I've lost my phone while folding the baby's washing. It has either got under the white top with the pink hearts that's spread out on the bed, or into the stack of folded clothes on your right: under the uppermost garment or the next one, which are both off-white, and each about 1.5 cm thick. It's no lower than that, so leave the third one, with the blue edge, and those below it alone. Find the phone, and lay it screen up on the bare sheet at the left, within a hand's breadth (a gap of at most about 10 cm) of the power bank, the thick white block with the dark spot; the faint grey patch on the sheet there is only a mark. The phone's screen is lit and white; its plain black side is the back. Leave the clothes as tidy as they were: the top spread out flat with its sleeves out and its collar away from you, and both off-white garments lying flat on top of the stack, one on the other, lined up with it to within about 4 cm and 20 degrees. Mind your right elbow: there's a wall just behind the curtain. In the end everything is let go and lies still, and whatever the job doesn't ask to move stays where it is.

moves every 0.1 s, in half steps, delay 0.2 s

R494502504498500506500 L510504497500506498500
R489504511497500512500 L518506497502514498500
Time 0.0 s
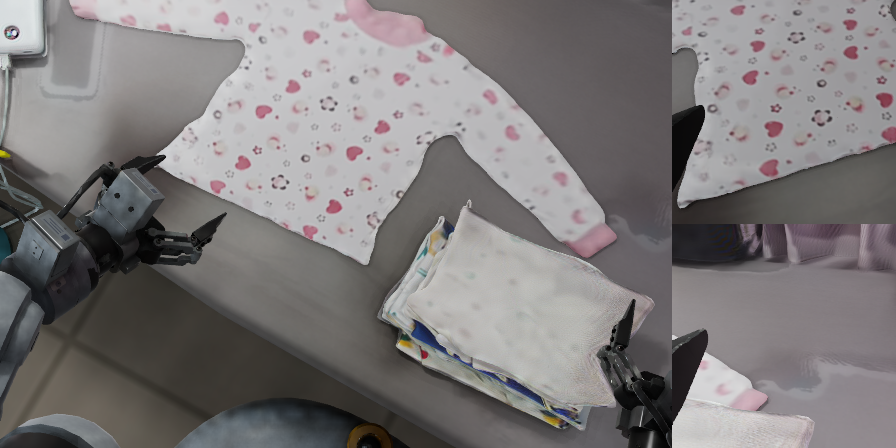C578 R590741278533525591594500466099e534720125 L460745314557558559572500431099e387700186

R473506524496500526483e523518519 L538516494502528496500
R462508534494500536483e532526528 L554524491504538494500e448494573
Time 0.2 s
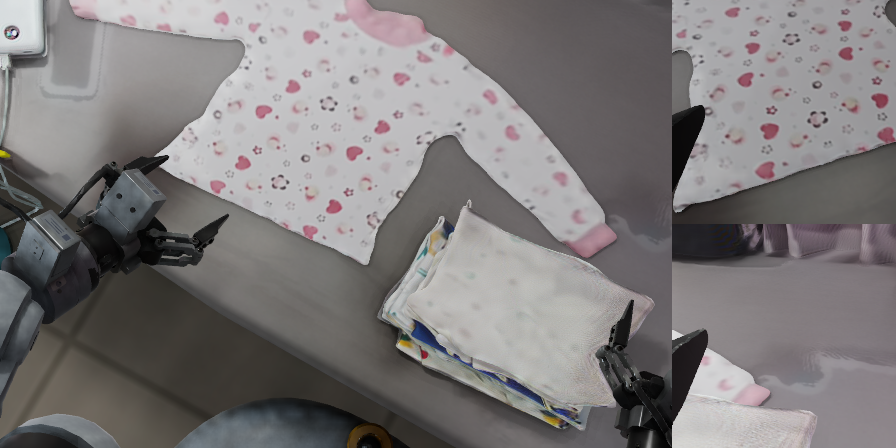C578 R589742279532528590594503465099e534721126 L462745313560557557569499428099e385700188

R454508541490498541474 L562532490504544494500e447500589
R453508545491498545483 L563534486504548492500
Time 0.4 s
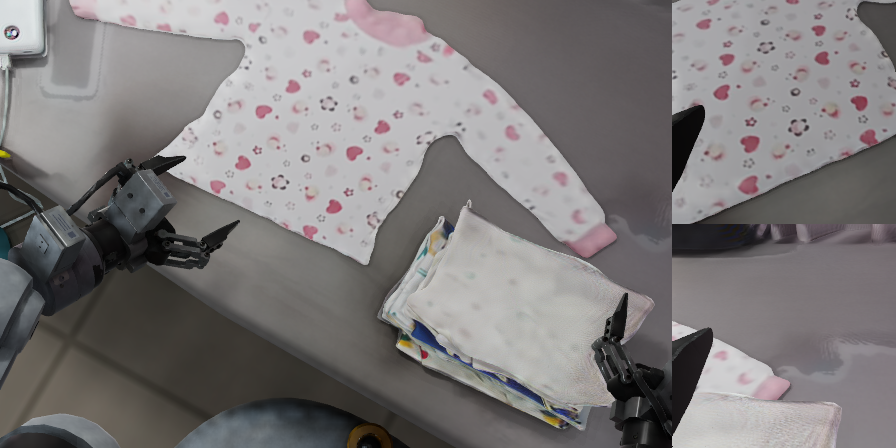C578 R585744282528535589592516465085e536724129 L468747312569554549558500418099e381700195

R455504545493498547476e506544568 L562532490504548492500
R454506541493500545484e575526544 L560536490504546494500
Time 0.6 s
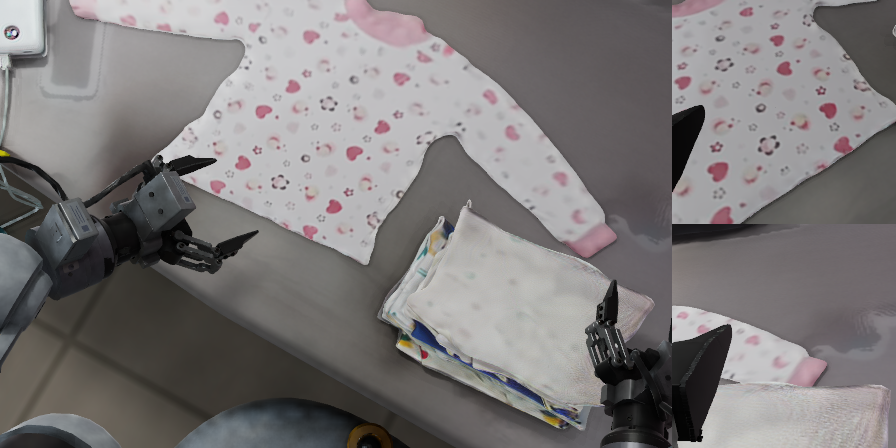C578 R580746286521543588589529464071e537728135 L475749310578551536542499409099e376701205

R454512535491500543476 L564532490504546492500
R448518529489496543483 L565532488502548492500
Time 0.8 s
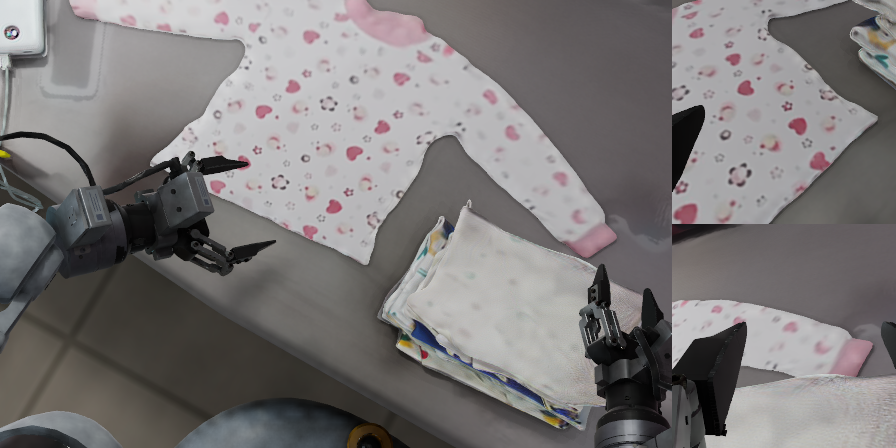C578 R574746291511549586580547462055e544732141 L484753308586547519521500402099e374703219

R426522529483494525483e577512541 L566532490499546490500
R405528526478490503491e557516555 L568532492497546486500
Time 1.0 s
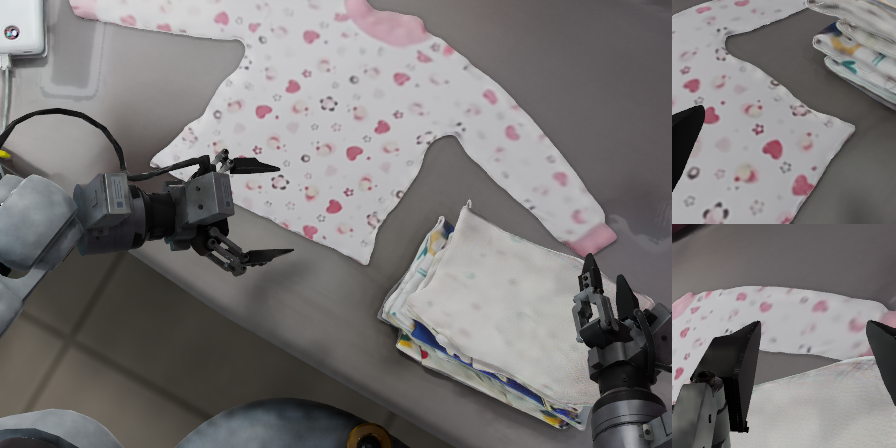C578 R569748293504553585573556462044e550732144 L489755306589545507508500400099e374705228

R383522521480486499490 L564532492497542488495
R389518513482486499494 L560530496497538490495
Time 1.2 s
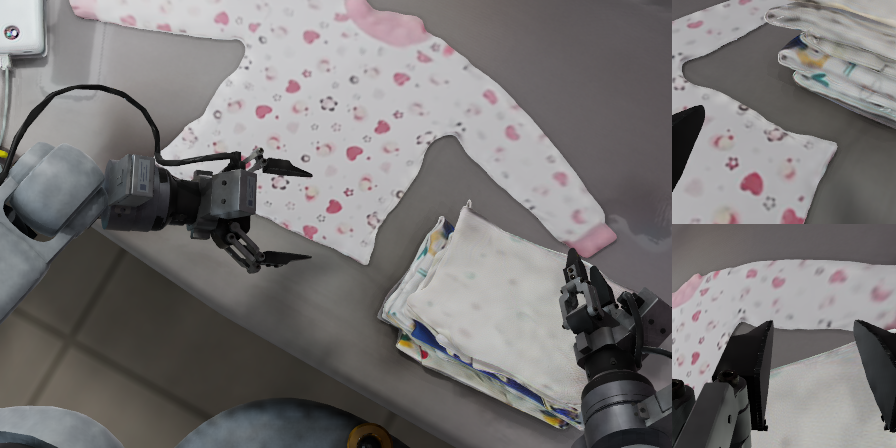C578 R561751295501560580573554458037e555734149 L496758304591540491490499401099e377709240

R402512508486488501493e511514547 L554524495497534490495
R418512507488490499495e513512545 L548524497498528492500
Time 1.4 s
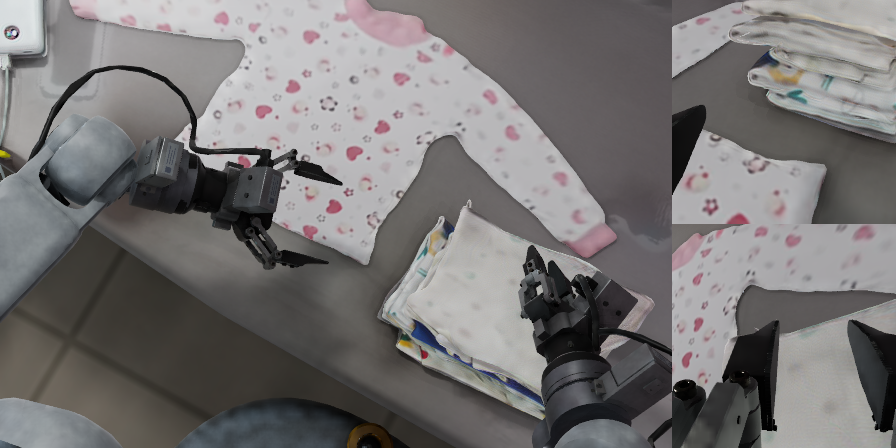C578 R551754296498566575575550458032e556736154 L502760303590536477475499403095e382715250

R436512506490494499495 L536520500500522494500
R446508505492494498500 L528514498500518494500
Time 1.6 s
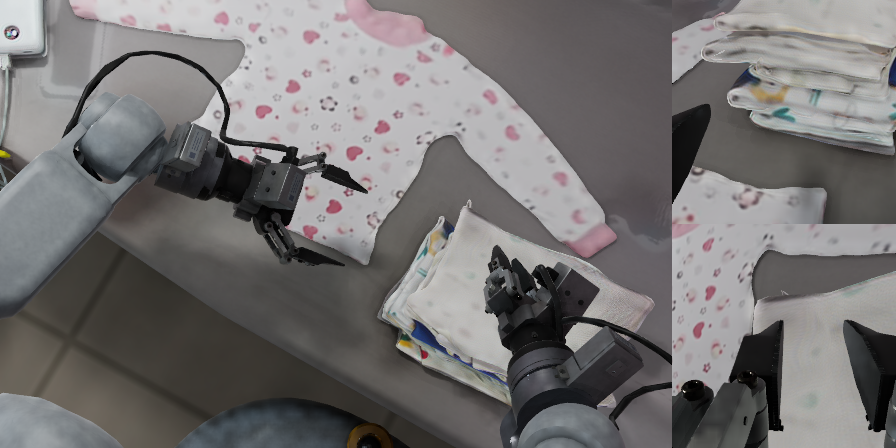C578 R543755296497569572577548458028e557738159 L507762302588533467465500406094e389719256

R464506502494496500500e532500526 L518510499498512496500e514496541
R476504503e553494521 L512508501498506498500e502484538
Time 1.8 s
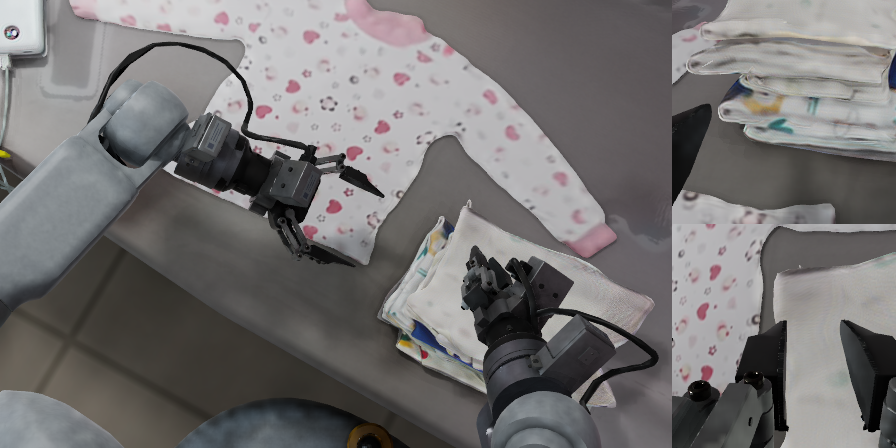C578 R536756297495572569578546457026e557739163 L511764302586530460458500409094e394722262

R496504502 L502506504
R496502500
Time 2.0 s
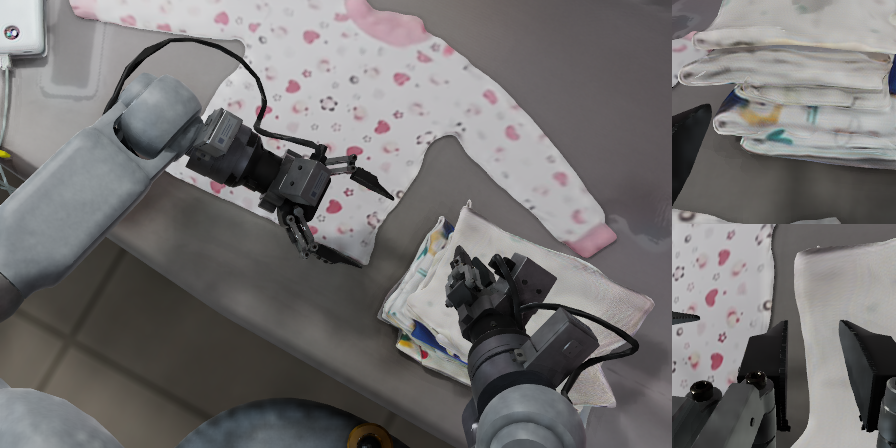C578 R535756297495572569578546457026e560738164 L512764302586530458456500410094e394721264

hold
hold
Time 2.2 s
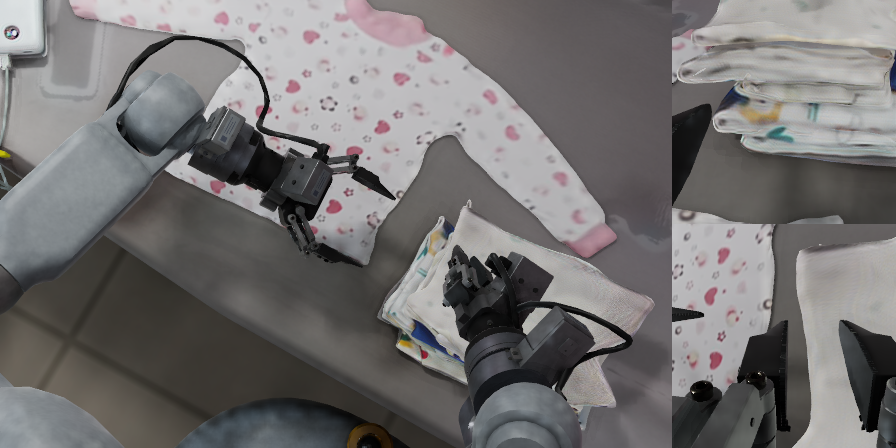C578 R535757297495572569578546458026e562738165 L512764302586530458456500410094e394720265

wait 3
R490504499494496496500
R480508499486494495500
R470506504484494495500e516506569
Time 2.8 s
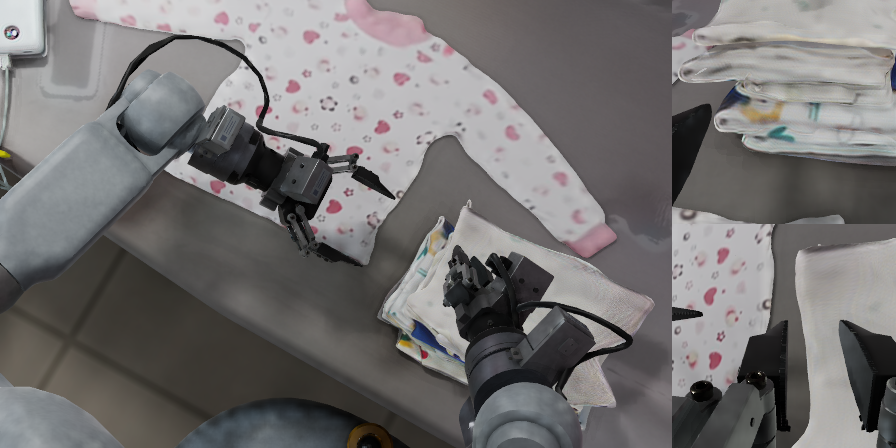C578 R534758296495575566579543457026e561739167 L512764302586530458456500410094e394720265

R470508506482494493500e529502576
R480506505488494493500
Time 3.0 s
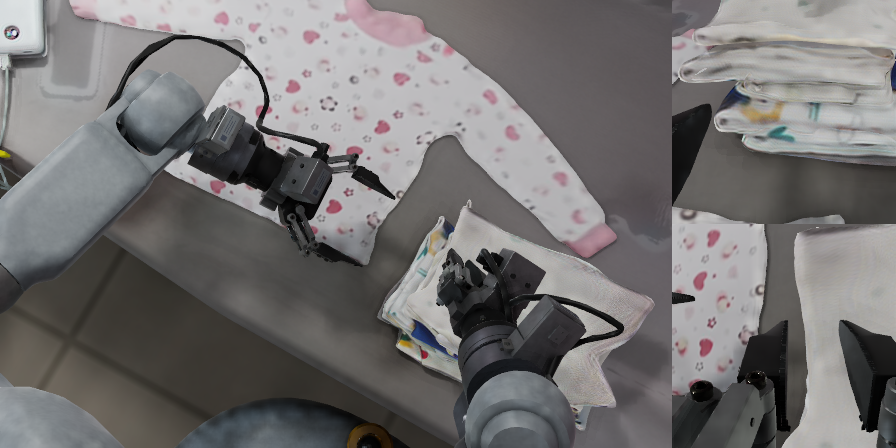C578 R531758297495578562580540456026e562739172 L512764302586530458456500410094e394720265

R482502507494496496500
R492502500e523494523
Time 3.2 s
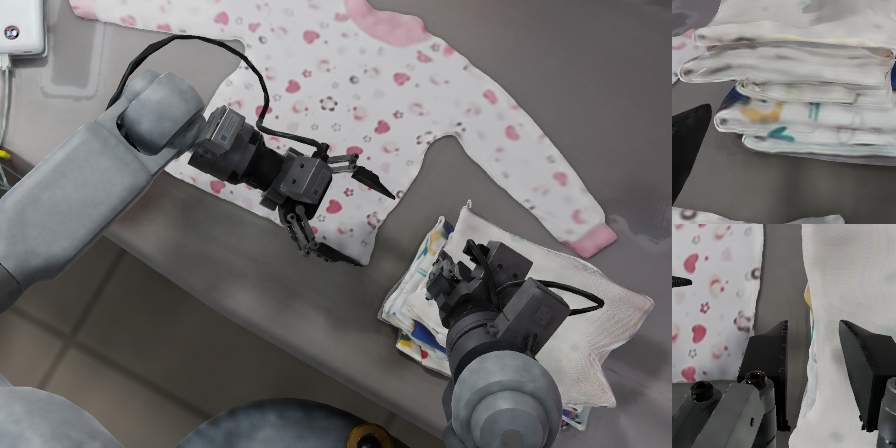C578 R529759297496582558582536455026e564739178 L512764302586530458456500410094e394720265

R494498502e527492514
hold
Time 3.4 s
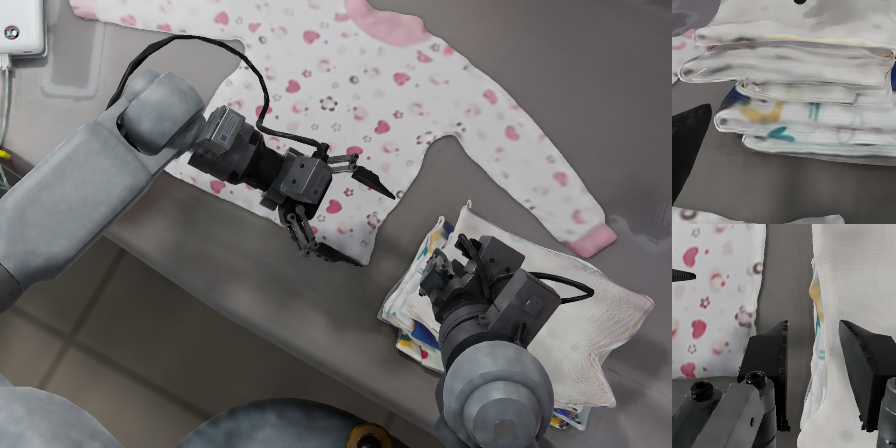C578 R528760297496583556582535455026e565739180 L512764302586530458456500410094e394720265

hold
hold
